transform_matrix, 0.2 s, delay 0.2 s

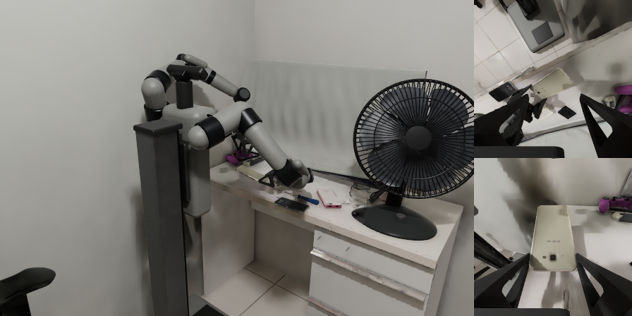R 393 -64 62, -26 91 -33, 97 26 -5, 78. L 348 30 188, -5 0 -100, 43 90 -3, 89. Camera -835 -954 715, 71 61 -34, 65 -76 0
right matrix: -0.037 0.965 -0.259 0.393 0.334 0.256 0.907 -0.064 0.942 -0.053 -0.332 0.062; gripper: 0.078
left matrix: -0.903 0.427 -0.053 0.348 0.428 0.904 -0.004 0.030 0.046 -0.027 -0.999 0.188; gripper: 0.089

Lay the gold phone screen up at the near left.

right matrix: 0.018 0.977 -0.212 0.397 0.275 0.200 0.940 -0.073 0.961 -0.075 -0.265 0.066; gripper: 0.067
left matrix: -0.948 0.316 -0.030 0.369 0.316 0.949 0.006 0.038 0.031 -0.004 -1.000 0.204; gripper: 0.090
